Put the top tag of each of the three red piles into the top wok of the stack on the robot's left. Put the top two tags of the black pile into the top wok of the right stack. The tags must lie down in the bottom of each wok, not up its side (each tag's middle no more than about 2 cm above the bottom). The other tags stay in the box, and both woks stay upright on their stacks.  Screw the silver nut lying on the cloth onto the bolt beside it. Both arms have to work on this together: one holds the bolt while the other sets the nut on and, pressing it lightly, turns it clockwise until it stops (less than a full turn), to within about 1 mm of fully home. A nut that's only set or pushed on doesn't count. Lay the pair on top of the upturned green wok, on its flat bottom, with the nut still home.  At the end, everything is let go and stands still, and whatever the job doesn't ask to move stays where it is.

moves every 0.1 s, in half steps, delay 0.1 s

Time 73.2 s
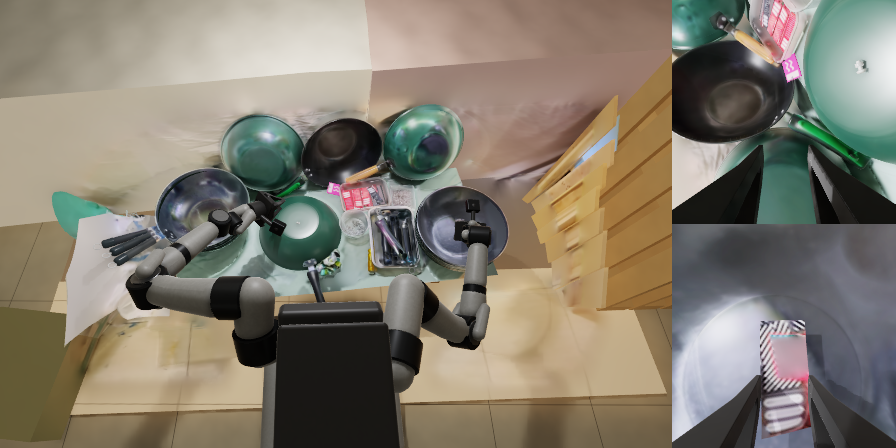C562 R617809406503586552600500494032e588757305 L458775414559558556459582460032e399705319

R506518495
R503518492497498500500
R503518492
R505518494
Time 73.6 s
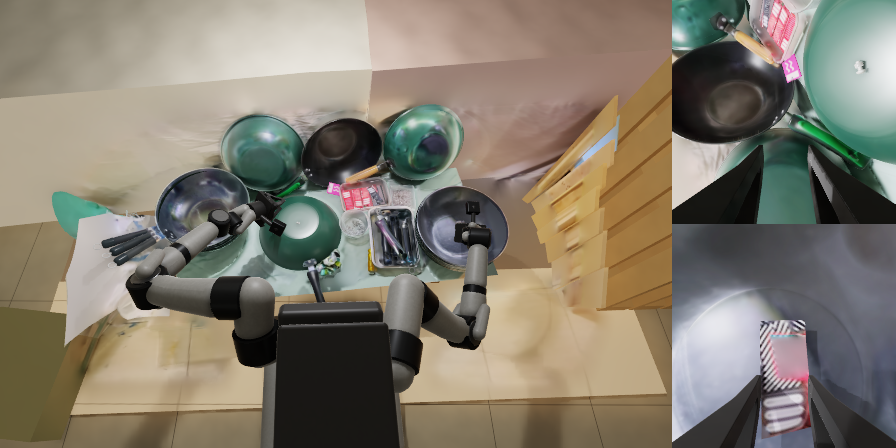C562 R618811406503586552600500494032e588757305 L458775414560558556459582460032e399705319

R505516494
R502516494
R502514494
R499510494
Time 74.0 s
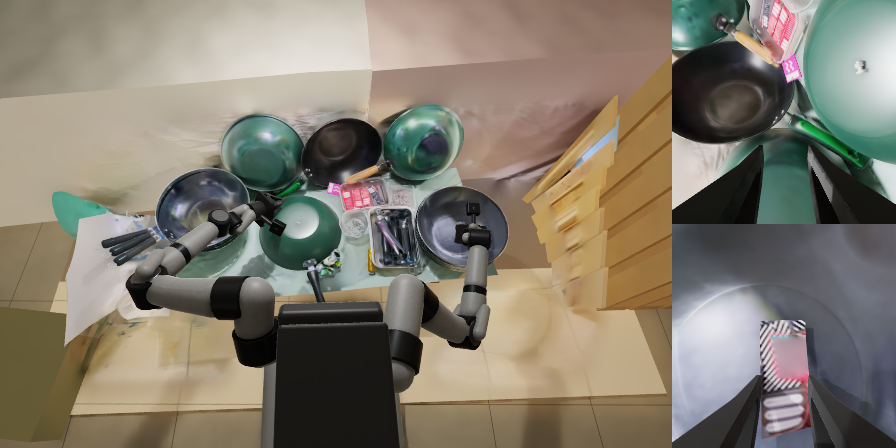C562 R619812406503586552600500494032e588757305 L458775414560558556459582460032e399705319

R499508494
R498508496
R501508496
R500504497
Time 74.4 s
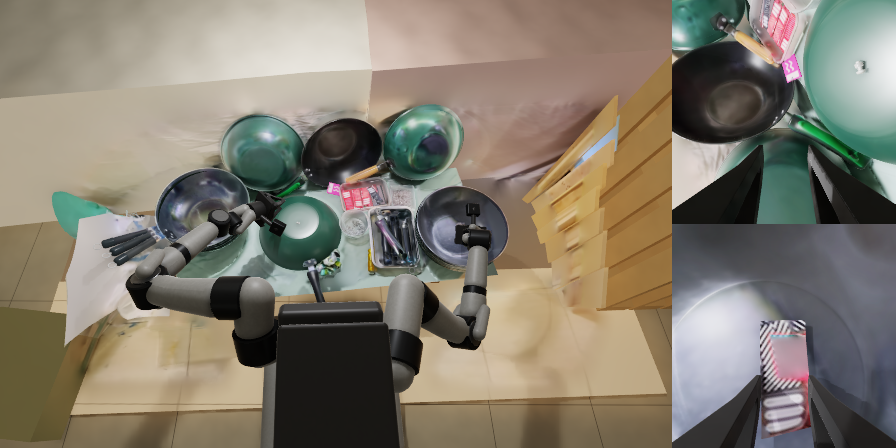C562 R619813406503586551600500495032e588757305 L458775414560558556459582460032e399705319

R500504497
hold
hold
hold
R500500500498500499514
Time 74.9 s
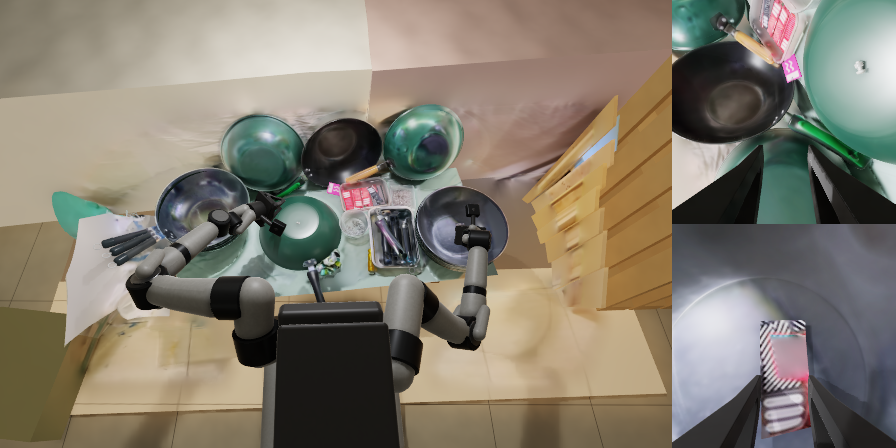C562 R619813405503586551600500495032e588757305 L458775414560558556459582460032e399705319

R500500500498500499511
R502498501500500500506
R503498500
R503498500
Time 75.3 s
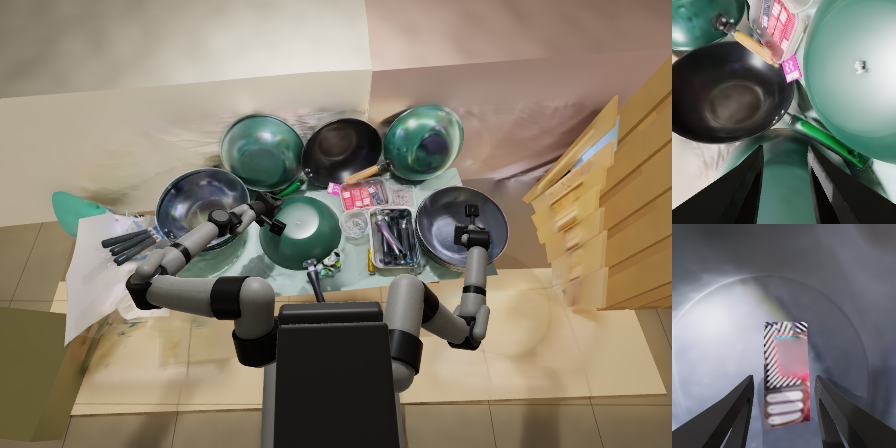C562 R619814405503586551600500495043e588757305 L458775414560558556459582460032e399705319

R502496501
R492476507
R486454512503500500500
R474420523508500499500
R471396531512502497500
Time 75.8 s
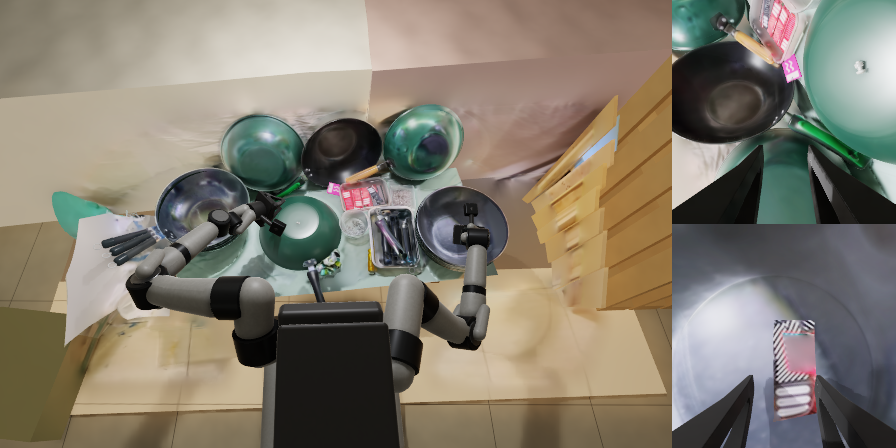C562 R616807406503586551600500495043e588757306 L458775414560558556459582460032e399705319

R455400539512500497500
R442414539512500501500
R439438539509500502500
R441456540507502501500
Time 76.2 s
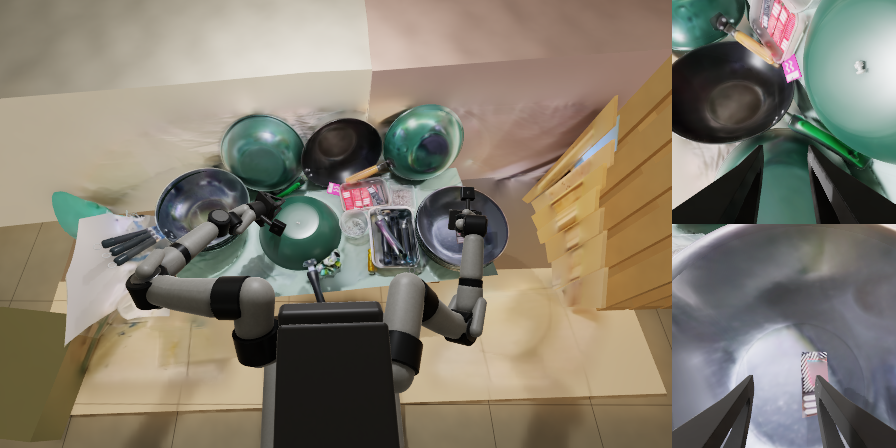C562 R607790413504582557600499494043e586758310 L458775414560558556459582460032e399705319

R442468539
R434480540
R438482541506500499500
R437486539e471506534
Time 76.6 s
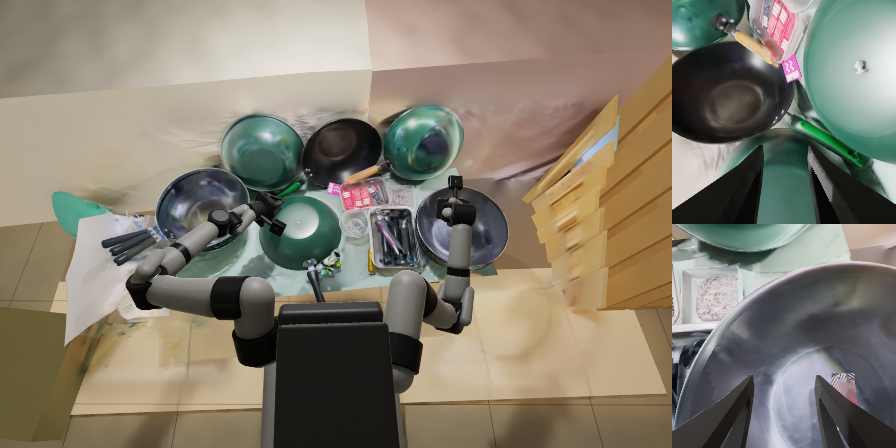C562 R597786419504581558600499494043e580760317 L458775414560558556459582460032e399705319

R437492539e470504532
R434490543504498501500
R438492541
R439500539
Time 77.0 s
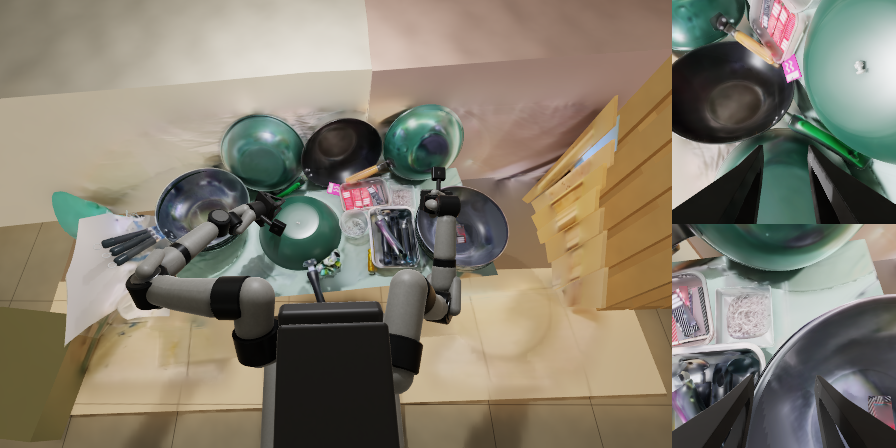C562 R582785428504580559600499495043e573761324 L458775414560558556459582460032e399705319

R437504542504498501500
R438504541504496501500
R442510539503486500500
R443512542503478500500e500480523
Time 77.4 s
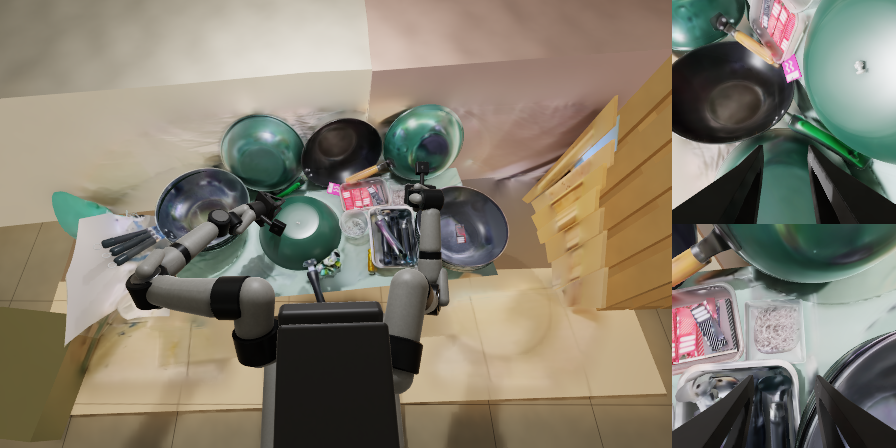C562 R571788434501580560600500498043e568761329 L458775414560558556459582460032e399705319

R451512533500478500500e504480521
R457516533500478500500
R446522537500474500500
R454520533500478497500
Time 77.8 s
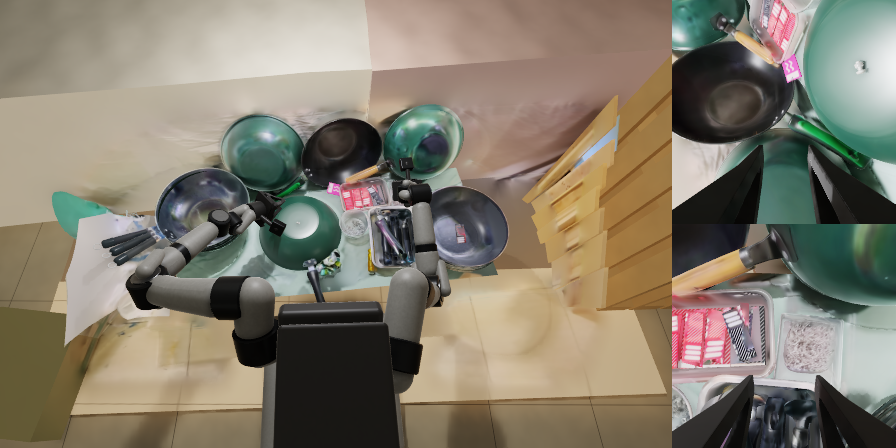C562 R559794442489580559598500517043e569756334 L458775414560558556459582460032e399705319

R457518533501478498500
R452520536501474498500
R456522531498476499500
R461528531500478500500
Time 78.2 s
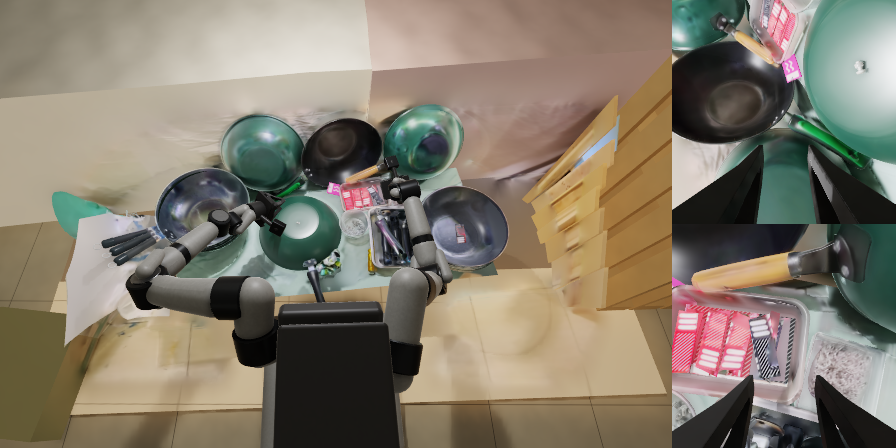C562 R550800447481582555594500533043e568749340 L458775414560558556459582460032e399705319

R461536531503478500500
R458534521500482500500
R467536513499490502500
R481532515
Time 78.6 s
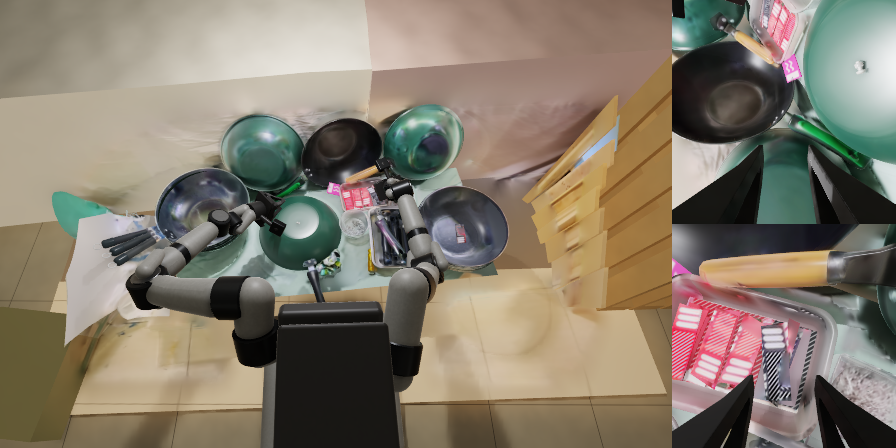C562 R545808451476582552590499543043e565746345 L458775414560558556459582460032e399705319

R481532508
R481526505
R485518506
R489516504
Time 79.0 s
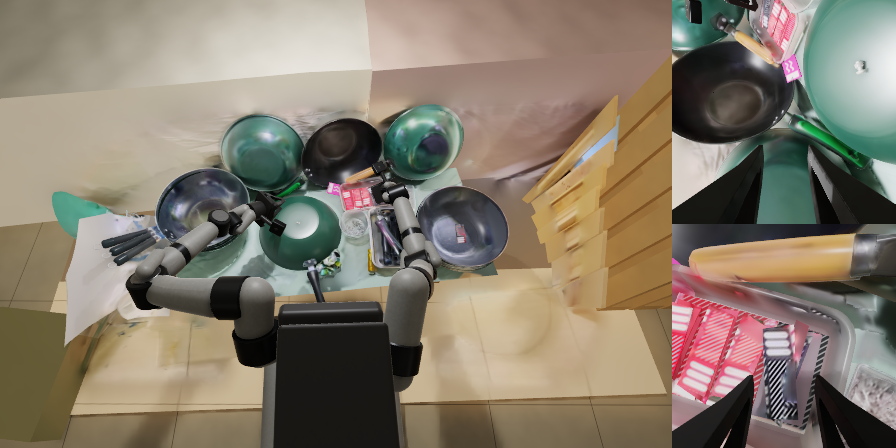C562 R543816452475582552590499544043e561745347 L458775414560558556459582460032e399705319

R494510505
R494506508
R494502508
R492502507
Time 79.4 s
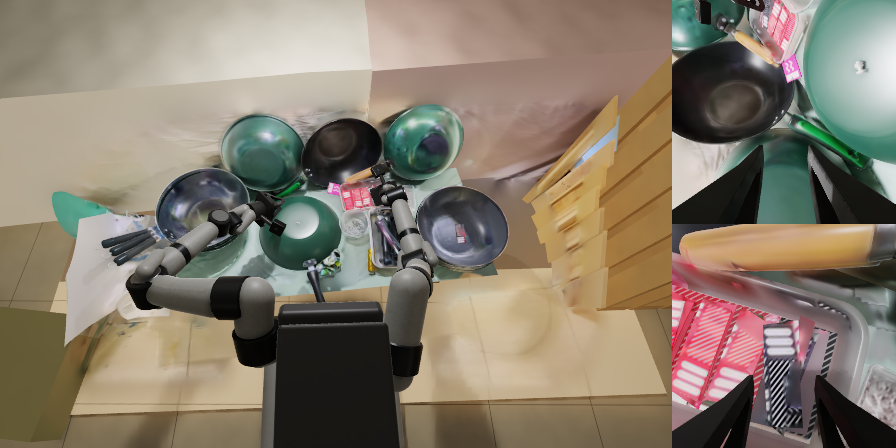C562 R543819452475582551590499544043e559746347 L458775414560558556459582460032e399705319

R494502508
R494504505
R494500505
R494496505
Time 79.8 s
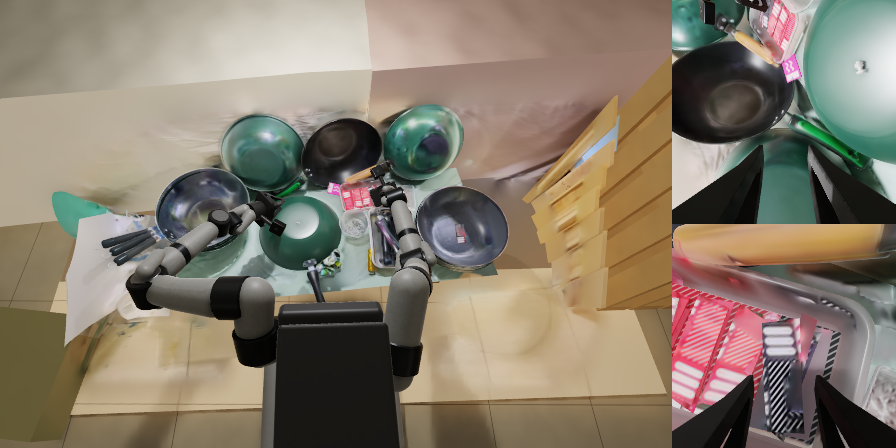C562 R543821452475582552590499544043e558745348 L458775414560558556459582460032e399705319

R495496506
R495496506
R494494505
R495492506
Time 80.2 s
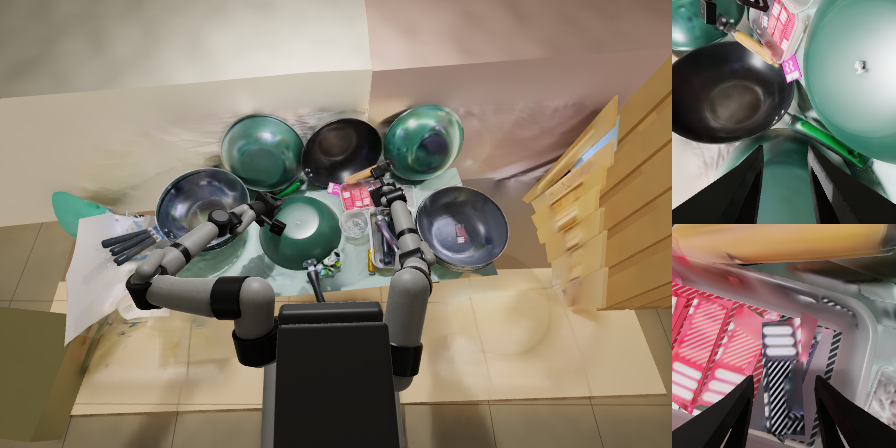C562 R543821452475582552590499544043e558745348 L458775414560558556459582460032e399705319

R496494505
R498496503
R496496502
hold
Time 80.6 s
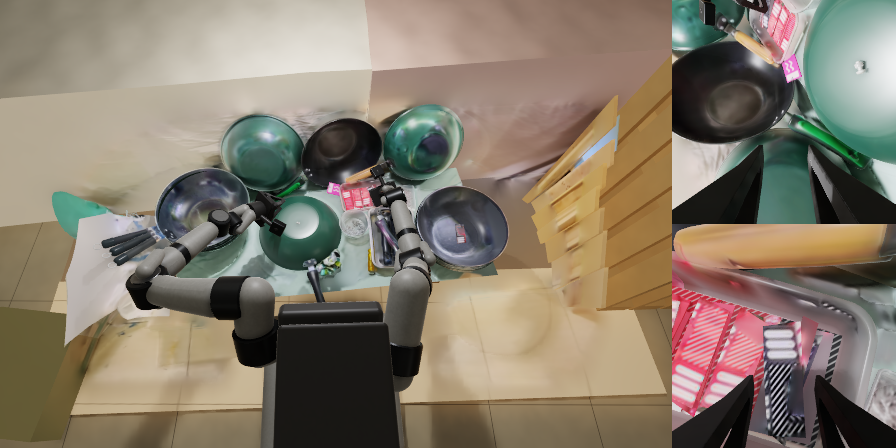C562 R543821452475582552590499544043e557745348 L458775414560558556459582460032e399705319

hold
R500504500500500500495
R500506500500500500495
R500506500
R502510497
R503510500
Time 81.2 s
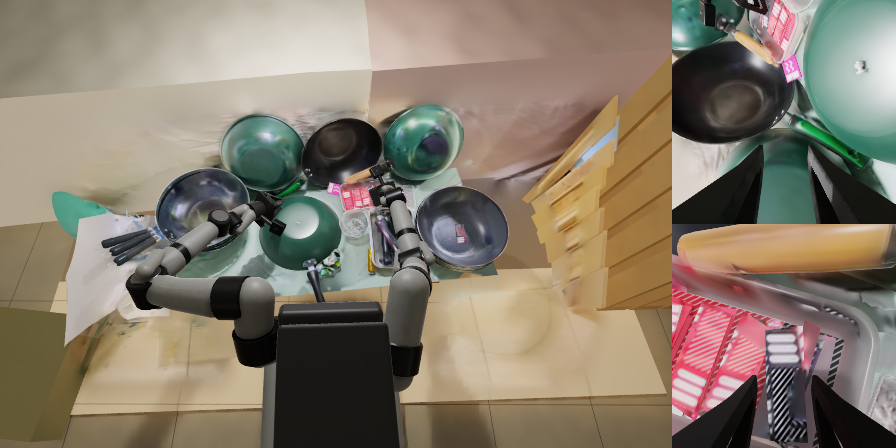C562 R542821453474581553589499545038e557745348 L458775414560558556459582460032e399705319

R501512498
R498508499
R500506500
R503504500
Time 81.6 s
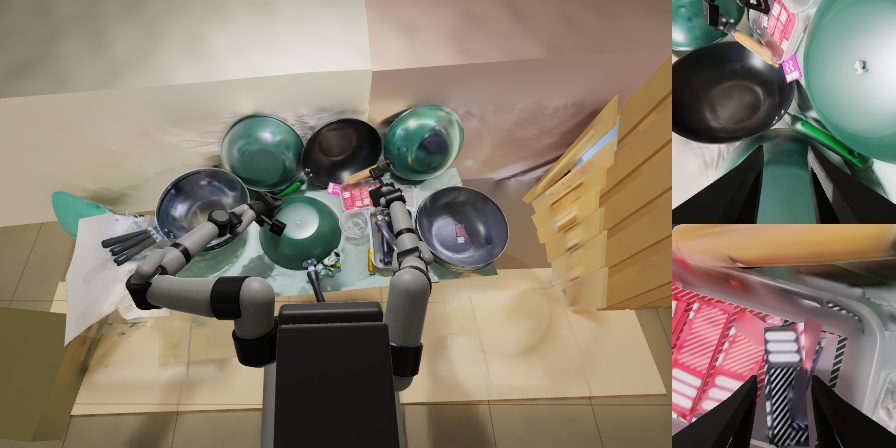C562 R542823453474581552589499545038e556745349 L458775414560558556459582460032e399705319

R503504500
hold
hold
hold
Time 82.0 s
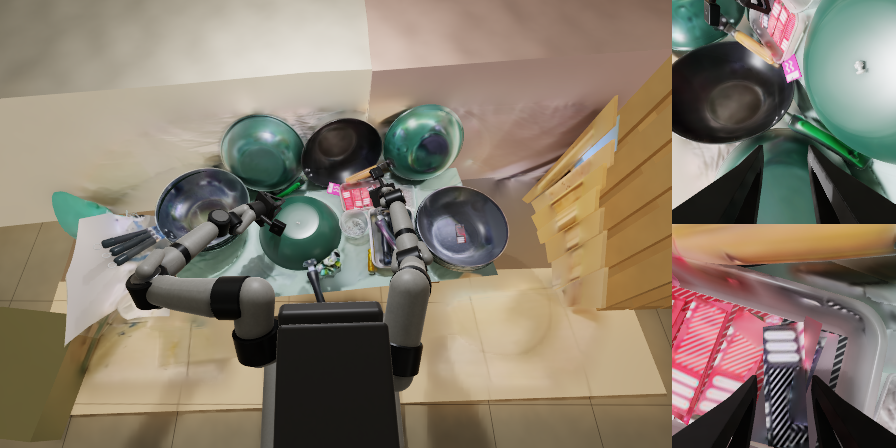C562 R542823453474581552590499545038e555745349 L458775414560558556459582460032e399705319

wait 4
R500500500500500500486
R500500500500500500486
R500500500500500500494
R500500500500500500495
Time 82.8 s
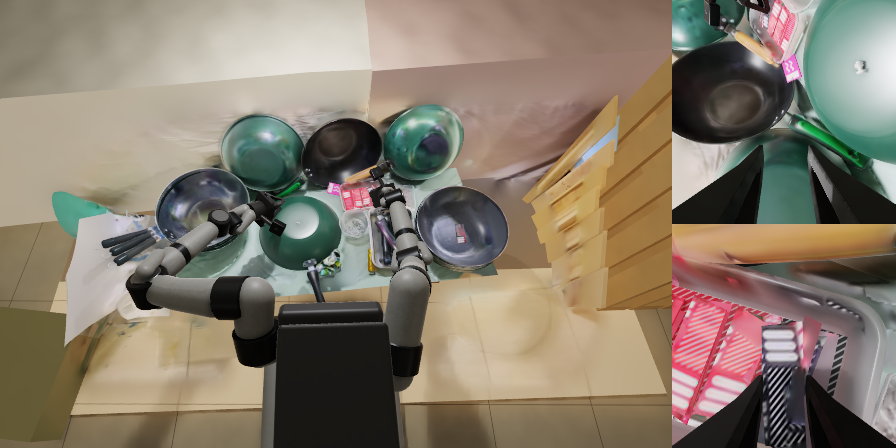C562 R542823453475581552589499545030e556745349 L458775414560558556459582460032e399705319

R500500500500500500495
R500500500500500500505
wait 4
R500494500
R500490500
R501482498
R505480494
R507466491498508499500
R509456489498516499500
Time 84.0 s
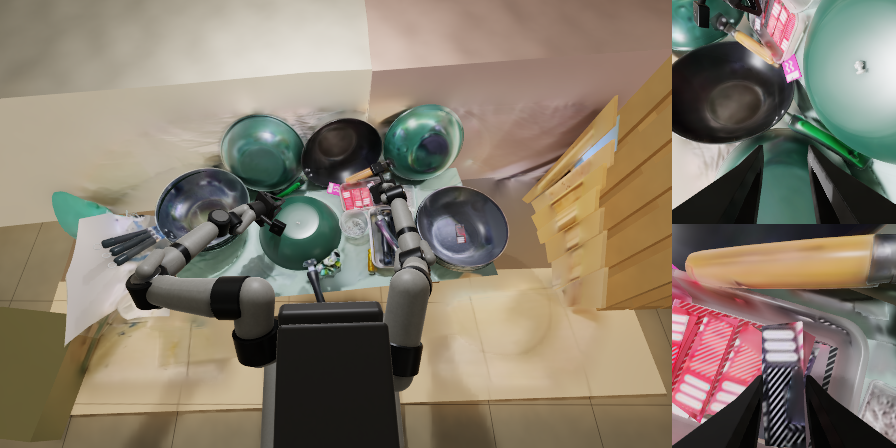C562 R542815454475580554591500543030e559746347 L458775414560558556459582460032e399705319

R527436478501524498500
R546422467501532498500
R575434452500534497500
R587450443498532499500
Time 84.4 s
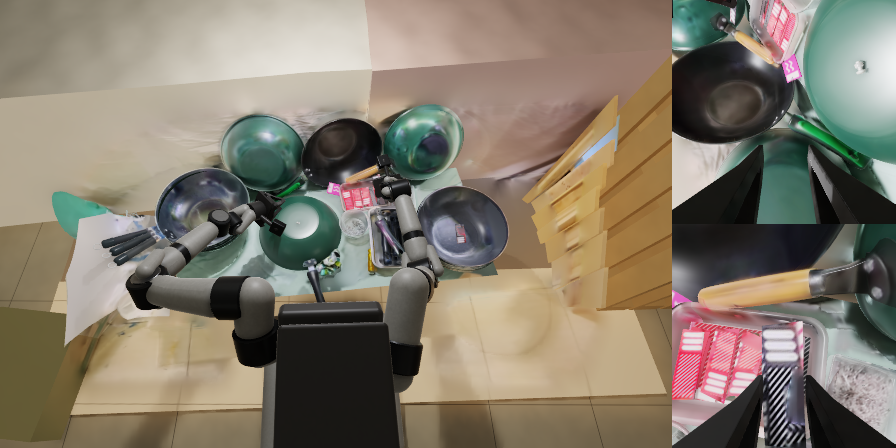C562 R549798450486579560597499524030e564752341 L458775414560558556459582460032e399705319

R574472444497526498500
R559482450497522498500
R549480457497520500500
R532488472497512500500
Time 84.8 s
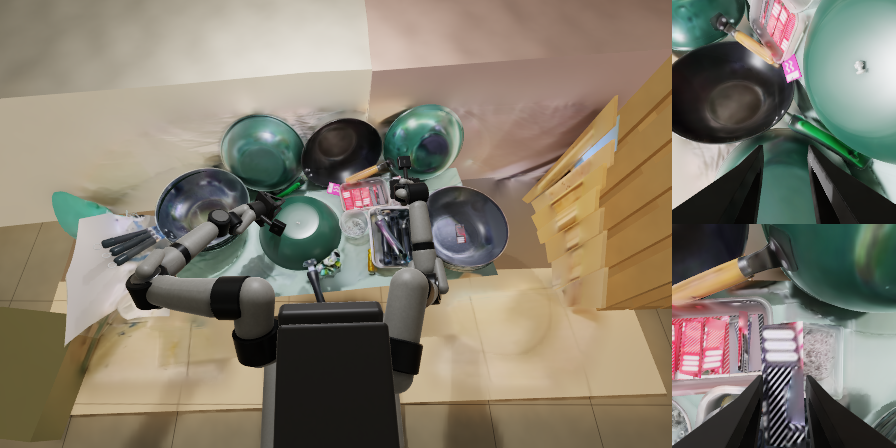C562 R564790441497579561600499506030e567758333 L458775414560558556459582460032e399705319

R529492469500510500500
R540488458500514500500
R560486453497520500500
R533496467497512500500e483520487
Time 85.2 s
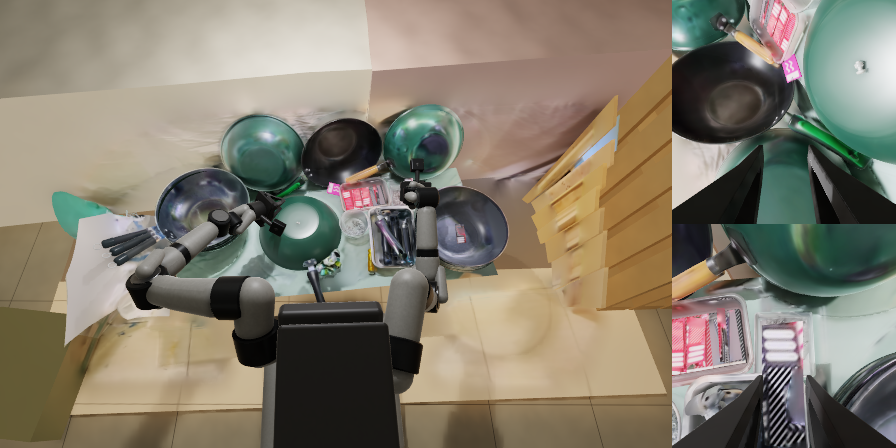C562 R574786435504578562600499495030e567761329 L458775414560558556459582460032e399705319

R527500468497502500500e499514482
R536504457
R559502447493500499500
R539504462494500498500
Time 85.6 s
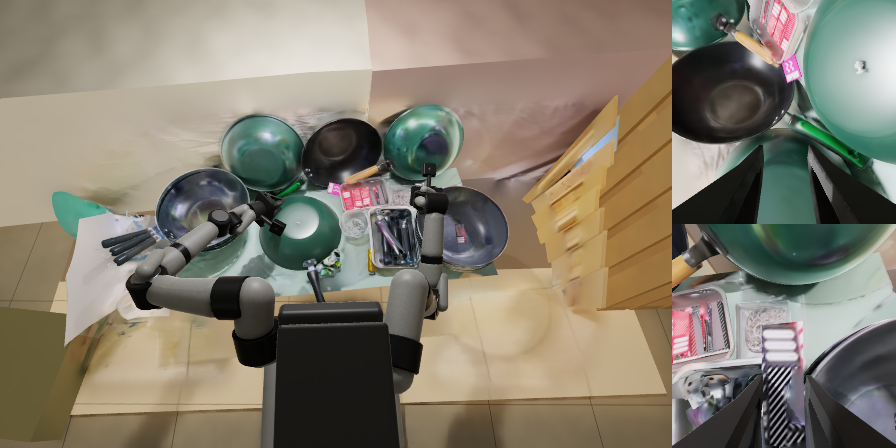C562 R582785428504579561600500494030e569763325 L458775414560558556459582460032e399705319

R531508463496498499500
R540512455494498501500
R561516444492502497500
R535512461494500498500
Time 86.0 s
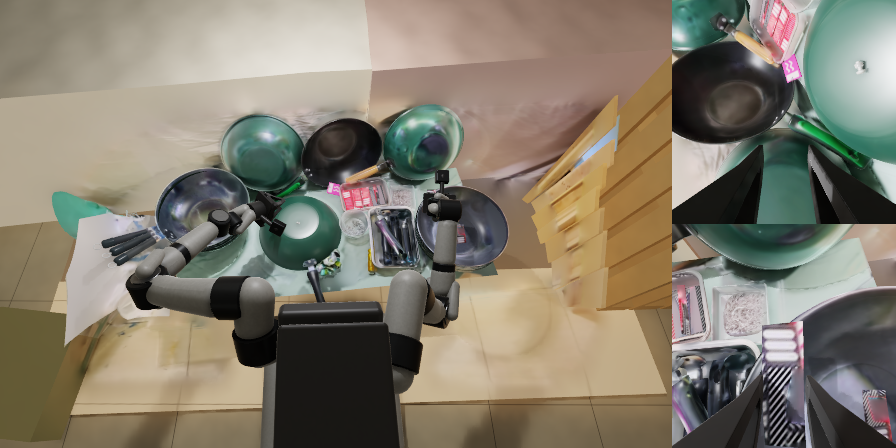C562 R591785421505580560600499493030e575763319 L458775414560558556459582460032e399705319

R527524465494498501500e533492467
R536532460493498502500e539490457
R562538449492502497500
R536532467494500498500
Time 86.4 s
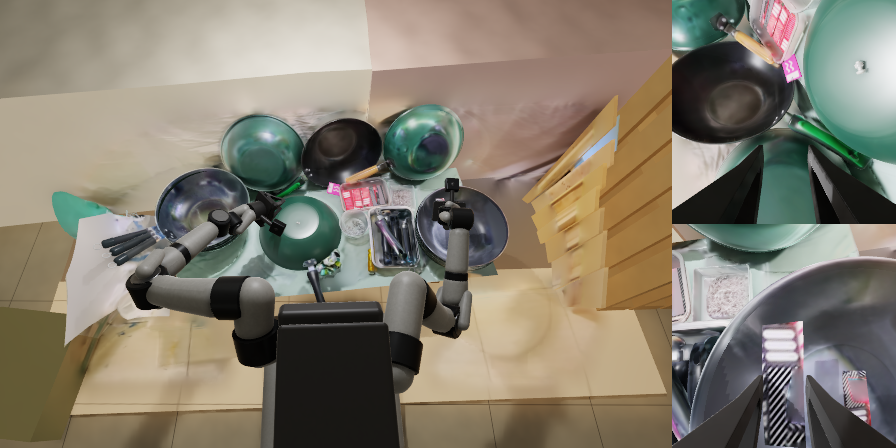C562 R599788415504581559600499493030e581761312 L458775414560558556459582460032e399705319

R521544473493498499500
R525554474492498501500
R533570465489500501500
R519550472493500499500
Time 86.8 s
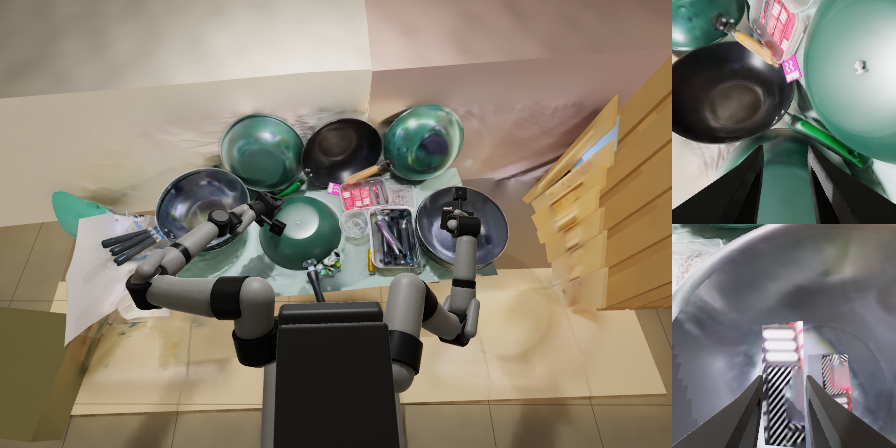C562 R605797410504583556600500494030e584760308 L458775414560558556459582460032e399705319

R510544480493498499500
R511544486493498499500e516490489
R514546485493498499500
R507540485
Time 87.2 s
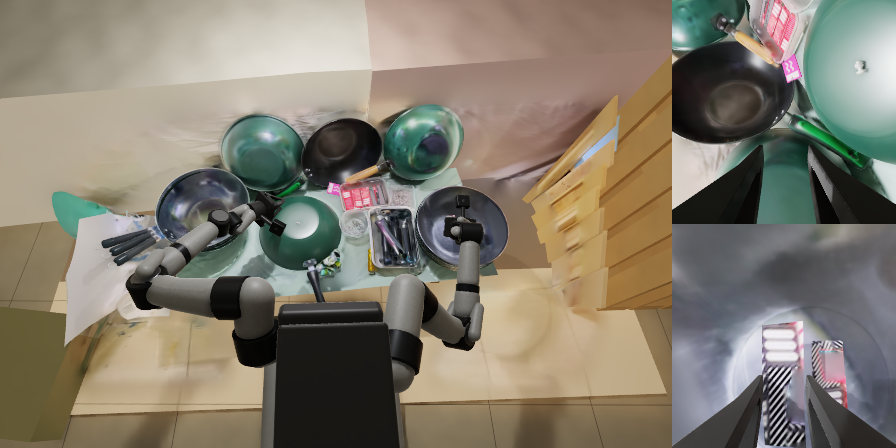C562 R608803408504584554600500494030e586760305 L458775414560558556459582460032e399705319

R505534486
R500532487
R501528488494500501500
R499526489493500499500
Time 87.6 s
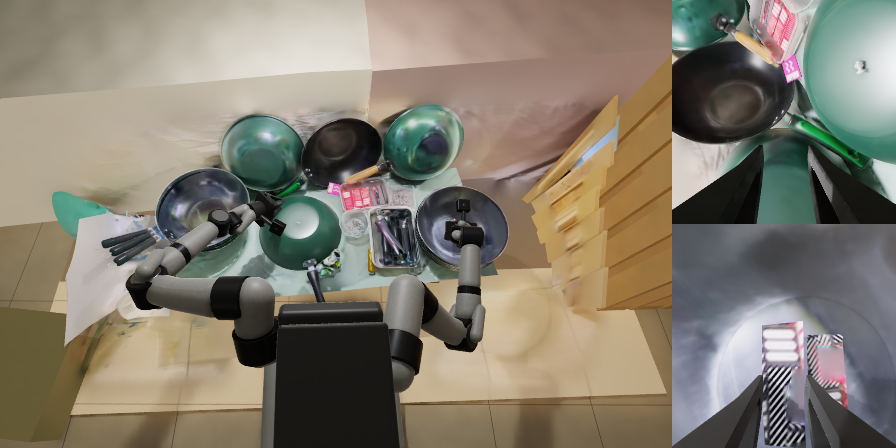C562 R610809407504585553600500493030e587759304 L458775414560558556459582460032e399705319

R499520492
R499514494
R501514496
R499518494
